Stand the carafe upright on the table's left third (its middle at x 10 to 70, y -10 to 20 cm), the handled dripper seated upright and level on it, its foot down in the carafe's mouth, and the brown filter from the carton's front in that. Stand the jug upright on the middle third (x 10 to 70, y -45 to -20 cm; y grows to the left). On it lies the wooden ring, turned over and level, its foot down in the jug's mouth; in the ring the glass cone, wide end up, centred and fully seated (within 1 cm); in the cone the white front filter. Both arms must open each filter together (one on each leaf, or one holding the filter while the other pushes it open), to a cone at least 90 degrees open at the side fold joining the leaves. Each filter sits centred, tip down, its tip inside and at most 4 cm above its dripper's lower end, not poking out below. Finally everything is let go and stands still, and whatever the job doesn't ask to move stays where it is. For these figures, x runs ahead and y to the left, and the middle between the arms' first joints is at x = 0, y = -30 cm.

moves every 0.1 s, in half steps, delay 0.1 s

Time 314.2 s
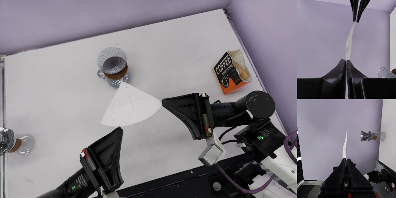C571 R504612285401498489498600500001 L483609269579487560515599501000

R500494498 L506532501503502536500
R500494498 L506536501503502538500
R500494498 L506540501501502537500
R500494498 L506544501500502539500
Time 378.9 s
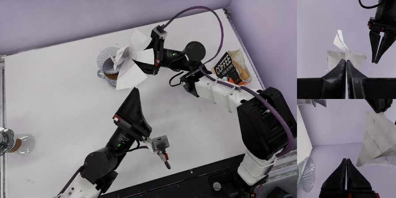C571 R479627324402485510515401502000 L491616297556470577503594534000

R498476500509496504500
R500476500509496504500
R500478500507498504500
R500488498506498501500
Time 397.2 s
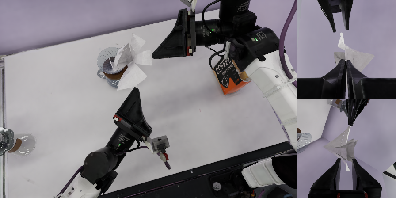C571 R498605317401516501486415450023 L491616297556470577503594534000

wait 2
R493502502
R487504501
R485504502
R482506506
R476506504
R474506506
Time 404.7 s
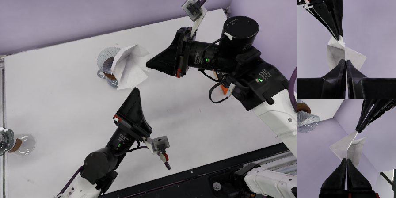C571 R495605312406516531466437430001 L491616297556470577503594535000

R501502513502506500500
R499502510
R500504508
R500504506
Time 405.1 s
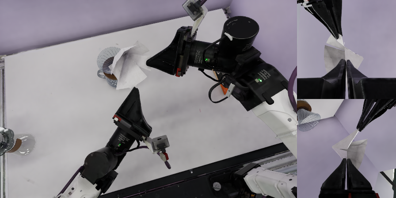C571 R495605313407516532465438430001 L491616297555470578503594534000

R499502504 L503498497
L503496497
L503496497
L503496497
L503496497
L502496499
L502496499
L503496497
L503496497
L503496497
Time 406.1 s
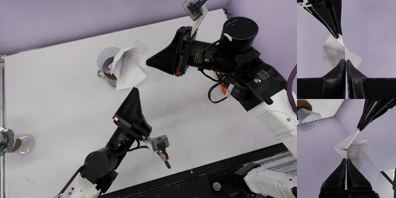C571 R495606314407515533465438430001 L491617297555471578503594534000

L502496499
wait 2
R500500498506508501500
R501500494514516503500
R502502492519524507500
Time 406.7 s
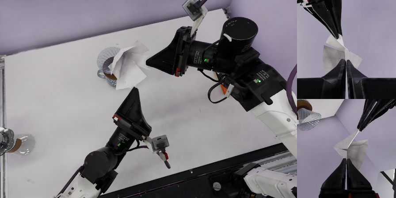C571 R494606313407515534464438430001 L491617297555471578503594534000

R506498493522530510500
R506496500522532512500
R506496501522534512500
R503498503519534513500 L496498501
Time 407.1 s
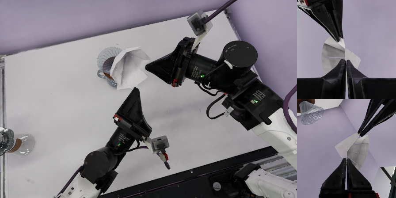C571 R494607311412508547457444429001 L491617297557471577503594534000

R503498503519534515500 L496498501
R505498505516534519500
R507500506516534519500
R508498510511526515500
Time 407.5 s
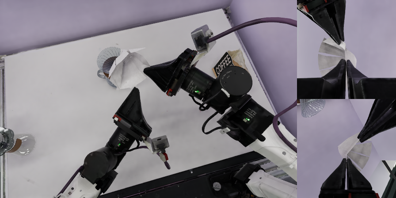C571 R494607309419498559451447431001 L491616297556470577503594534000

R508498510506518510500
R507498512503510505500
R508500510501508502500
R508502510501506502500
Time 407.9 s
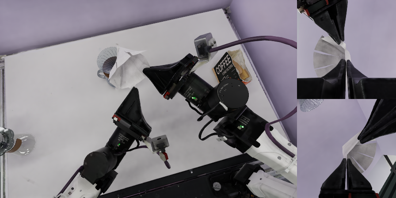C571 R494607309423492564449447432001 L490616297555469578503594535000

R508502510502506500500 L502504500
R508502510 L502504500
R506504508 L502504500
R505504505 L502504499
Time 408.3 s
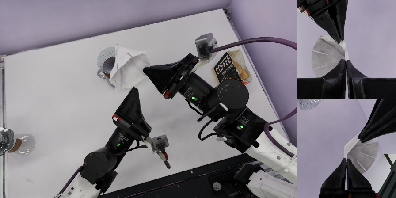C571 R494606309424491564449447432001 L490616297555469578503594535000

R503504503 L504504499
R503506503 L504504499
R501506502 L502504499
R501506502 L502502499
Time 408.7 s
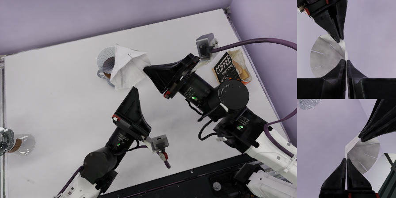C571 R494606309425490565449447433001 L490616297555470578503594534000

R500504502
R500504502
R500504500
R500504500
R500504500
R500504500
R500504500
R500504500
R500504500
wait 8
R498500500498500500514
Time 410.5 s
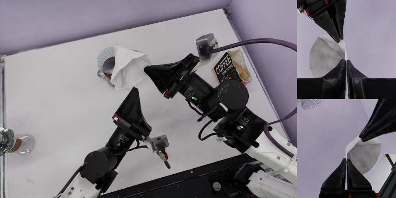C571 R494607310425491566447448433001 L490616297555471578503594534000

R498500500498500500513
R498500500500500502510
R497494497 L491498504
R497492497 L486498507500494498500
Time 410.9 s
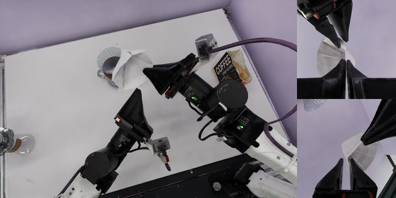C571 R495608310425493566447447434013 L492616296558471576503594534000

R497492497 L488498507500494498500
R497492497 L488498507500494498500
R499492498 L490500506
R498492500 L493500504
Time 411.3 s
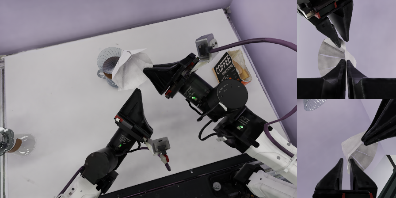C571 R495608310425492566446448434013 L492616296558470576504594534000

R500496500 L495502503
L498502501
hold
hold
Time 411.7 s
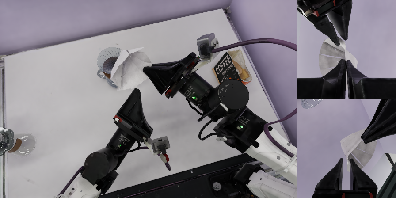C571 R495607310426491566447448433013 L492616296557469577504594535000

R498504500
R498504500
hold
hold
hold
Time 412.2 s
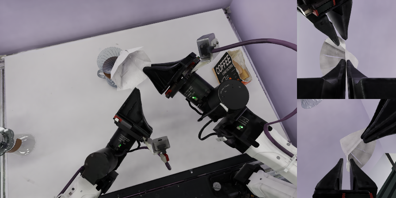C571 R495607310426491566447447433013 L491616296556469577504594535000

hold
hold
hold
hold
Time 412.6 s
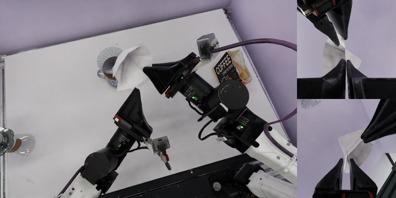C571 R495607310426491566447447433013 L491616296556469577504594535000

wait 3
R508504494
R516504486
R529504474
R540496463
R557492461499500498500
R567498465498500493500
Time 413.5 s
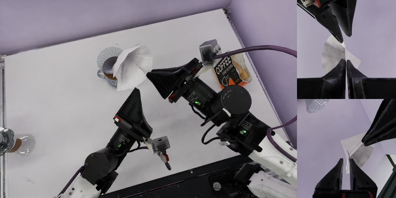C571 R498609307426492566447447434013 L491616296556470577504594535000

R588524485487504478500 L492496506495506488500
R602552497480504464500 L482492512492510475500
R613574504473504454500 L468482521485518453500
R613578502470502449500 L459472525479526435500
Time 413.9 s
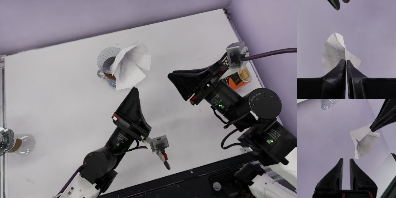C571 R513611308430500572439448440013 L490616298555469577508594532000

R609568495472498449500 L457464524477534422500
R608558488474496450500 L459458523476538415500
R609556486474494450500 L461458525475540413500
R609558486474494450500 L460460527475540413500
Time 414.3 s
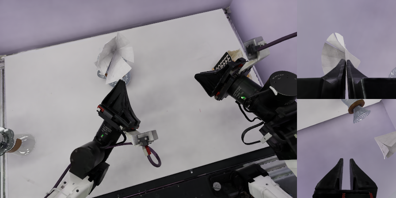C571 R533621312440526575423456454013 L481614302551461577540590519000

R608560488472494449500 L456466534471540412500
R610566489469494451500 L451470539468542414500
R610564489469494451500 L447484544464542416500
R612558491471494451500 L446498550459544419500
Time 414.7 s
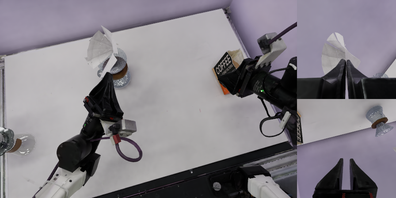C571 R552631315453550573412470464013 L471614308544455578572569499000

R612554491473494454500 L447514555456546423500
R615550494475496452500 L448524557451546426500
R610544497476498455500 L448532559448548429500
R604538498478498457500 L450534559448548429500
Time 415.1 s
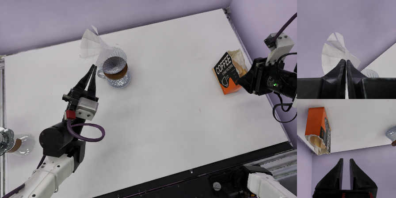C571 R571641317468569565406484471013 L458619317539458582590537476000

R581526498484496465500 L457534557450546436500
R565516496487496470500 L462536552451544440500
R539502493493496480500 L478528538459538450500
R520490493497496487500 L487514528469532459500
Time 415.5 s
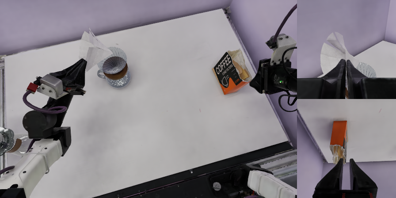C571 R583648318481579558404496473013 L448626326541466585590502457000

R510484494500496494500 L500502515480524472500
R506484493 L506492510490518483500
R503482495 L509486506494512490500
R501484494 L504484507497508495500
